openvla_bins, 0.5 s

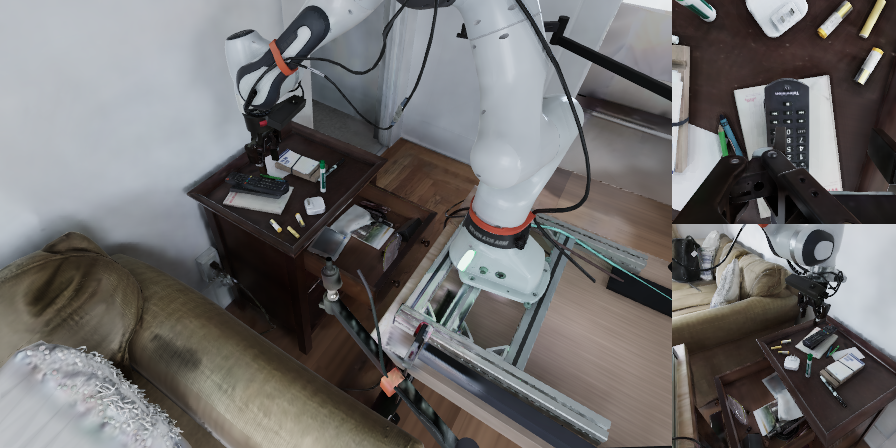R -187 -168 1108, 9 75 65, -40 63 -67, 63. Camera 1090, 0 -69 -73

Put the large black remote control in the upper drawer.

118 107 131 138 111 125 211
